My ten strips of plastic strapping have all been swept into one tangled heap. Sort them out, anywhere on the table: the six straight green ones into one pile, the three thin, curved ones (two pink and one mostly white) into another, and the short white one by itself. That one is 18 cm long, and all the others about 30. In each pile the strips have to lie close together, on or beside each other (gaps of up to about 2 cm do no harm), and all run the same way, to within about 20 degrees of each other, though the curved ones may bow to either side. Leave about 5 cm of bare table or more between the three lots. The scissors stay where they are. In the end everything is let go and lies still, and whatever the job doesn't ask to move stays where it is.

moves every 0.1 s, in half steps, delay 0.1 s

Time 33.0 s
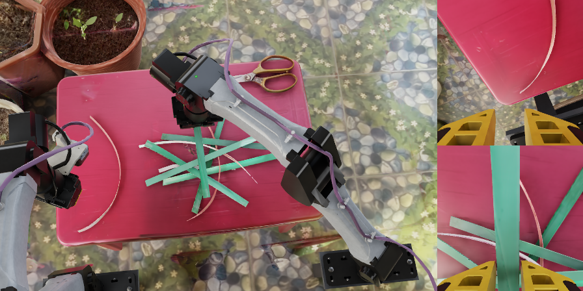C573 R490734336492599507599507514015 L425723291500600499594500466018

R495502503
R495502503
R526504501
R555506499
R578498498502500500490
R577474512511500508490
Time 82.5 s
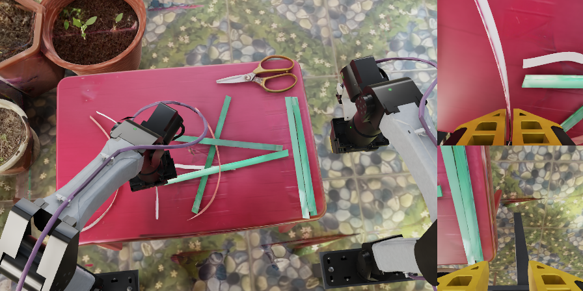C573 R571723318500600499600500508026 L466740302499600495597502522001

L420504484509556498500
L420504484509556498500
L419508488509556498500
L425512489506552499500
L444512493506544499500
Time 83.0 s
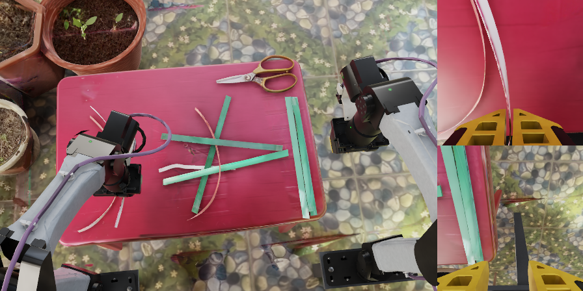C573 R571723318500600499600500508026 L450740297500600496600500496001

L460520496506532501500
L469526500508522500500
L471530500508514500500
L475526503510510500500
L480522506510508500500
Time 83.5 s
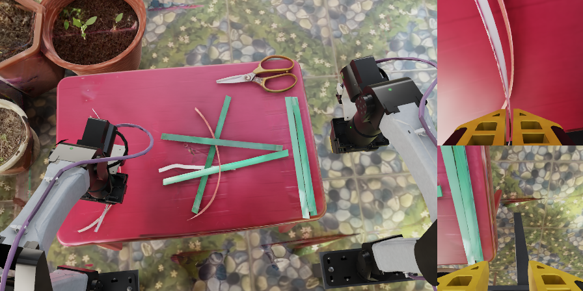C573 R571723318500600499600500508026 L442744294500600495598499483001

L486514509510508502500
L488516510510506502500
L490518508510504502500
L491524504508502502500
L491526504506502501500
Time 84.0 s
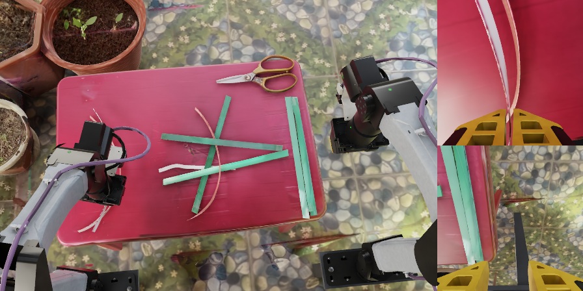C573 R571723318500600499600500508026 L441747295501600497598499480001

L491520506506502501500
L491516506506502501500
L491514504
L491514502
L492514500
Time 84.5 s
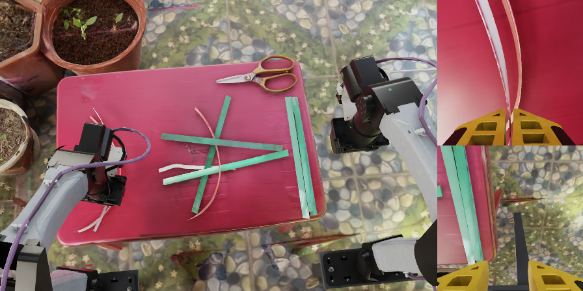C573 R571723318500600499600500508026 L441748295501600499598499480001

L492514500
L492510500
L493506503
L495502503
hold
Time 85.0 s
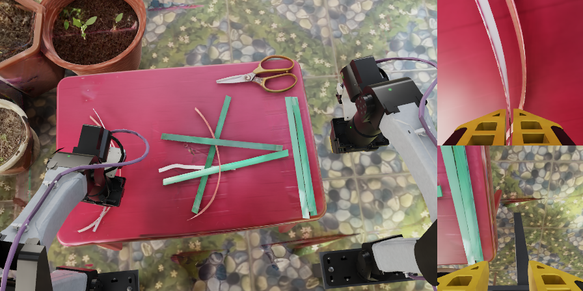C573 R571723318500600499600500508026 L440749295501600500598499480001

hold
hold
hold
hold
L500500498498500502514
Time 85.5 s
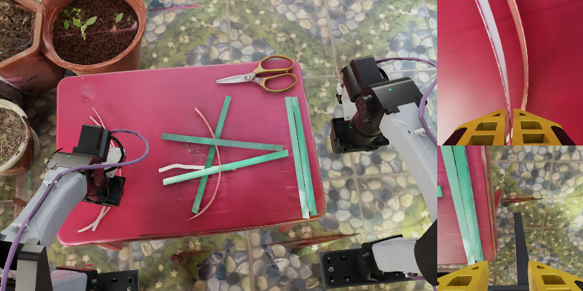C573 R571723318500600499600500508026 L440749296500600500598500479001

L500502498498500500510
L500500498498500500506
hold
hold
hold
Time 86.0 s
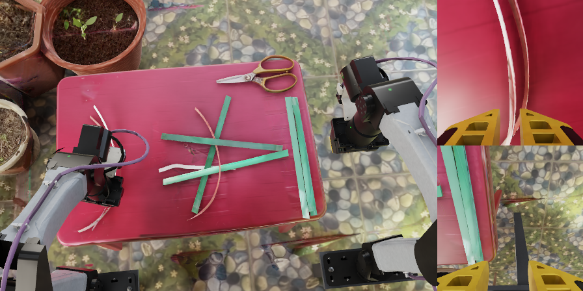C573 R571723318500600499600500508026 L440750295500600500598500479011

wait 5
R477508503500484500500 L500472498
R451516508500470500500 L500446498
R432524515500456500500 L498422502
R426528522500450500500 L493406503
R427526526504448503500 L479406494
R427524526504448503500 L469410483
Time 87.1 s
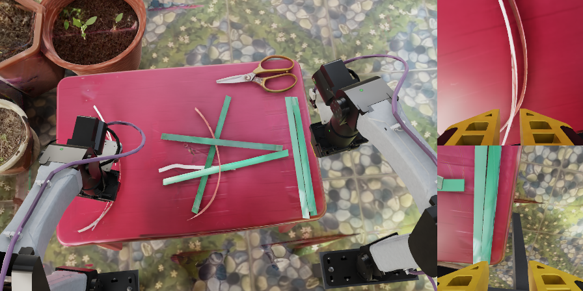C573 R561726318501600497596500528026 L439740297500600500598500480011

R427524526504446503500 L455422479
R425524528504446503500 L449428477
R423526525504446503500 L443434478
R424526523502444502500 L441438478500508498500
R424526523502444502500 L463454482500508498500
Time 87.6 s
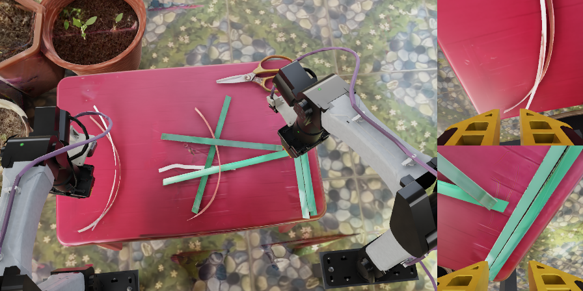C573 R546731321501600498582501557026 L428728296500600499599500483011

R424528523502444502500 L484468487502510498500
R424528521502444502500 L502478490502510498500
R424526521502444502500 L505480495504506499500
R423522519502442502500 L506480499504504499500
R423520519500442502500 L506480499506504499500
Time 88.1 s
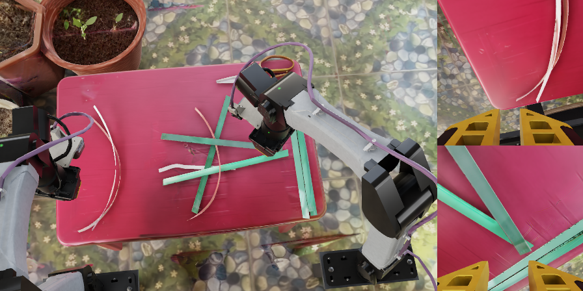C573 R530735324500600499559501581026 L424725294500600497598499481011

R427518516500446500500 L504482501
R438516512498452500500 L504488501
R454516505496458497500 L502496500
R478512500495470495500
R487512495493474493500
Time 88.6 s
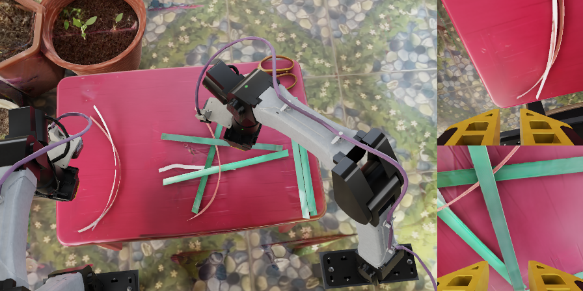C573 R515737328497600502535499594026 L424723294500600500598500480011

R491514492491476492500
R490514490491476492500
R492516488491478492500
R495516487491480492500
R494514489491480492500
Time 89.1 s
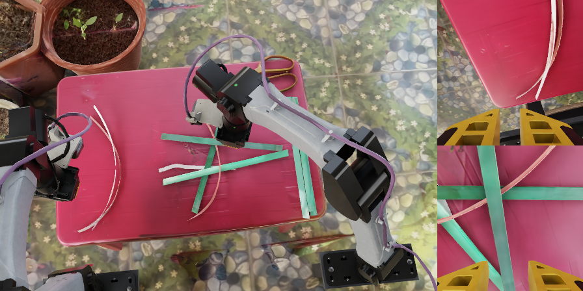C573 R511737329497600502524499597026 L424723294500600500598500480011

R494516491491482492500
R496516489491484492500
R503516486491486492500
R509516486492490490500
R511514486491492492500
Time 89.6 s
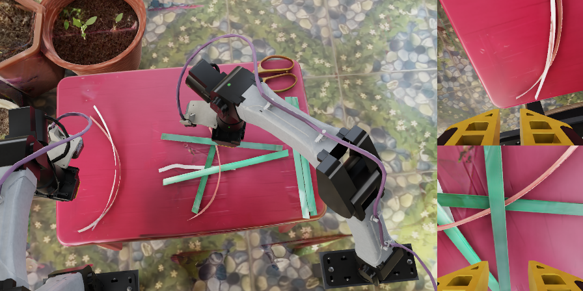C573 R508737329497600502518498598026 L424723294501600500598499480011

R511514488491492492500
R511514488491492492500
R508514489493494493500
R506508491495496495500
R503502495
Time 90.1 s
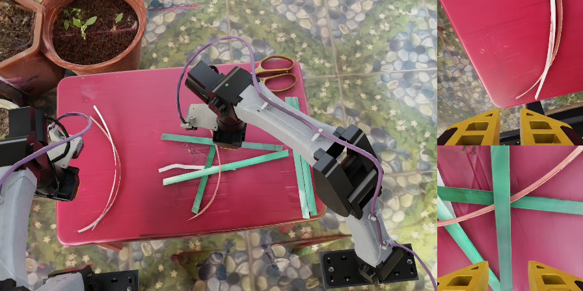C573 R509738328500600499515501599026 L424723294501600500598499480011

hold
hold
hold
hold
R498518500500502500509
R496534499500502500509
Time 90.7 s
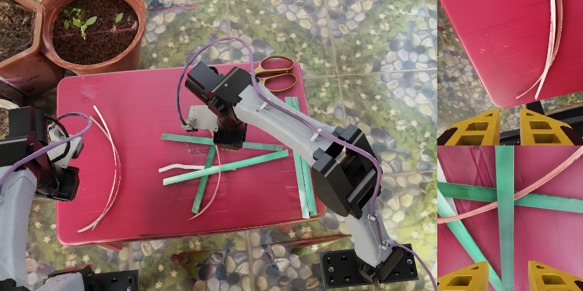C573 R509738328501600499514501599028 L424723294501600500598499480011

R496534499500502500505
R496544499
R494546499
R494546501
R491542502
